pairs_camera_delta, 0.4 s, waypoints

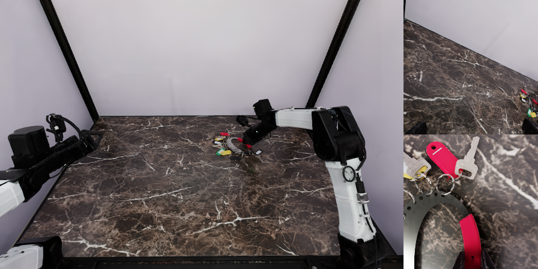R 207 29 946, -33 39 86, 78 -41 48, 17. L -373 23 670, 22 -34 91, 84 -40 -36, 91. Camera 656, 0 -76 -65

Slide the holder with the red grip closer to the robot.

R: position x=+13 y=+26 z=-29 rotation rx=-0.2 ry=+5.0 rz=+4.2 grip=-15 | L: position x=+0 y=+0 z=+0
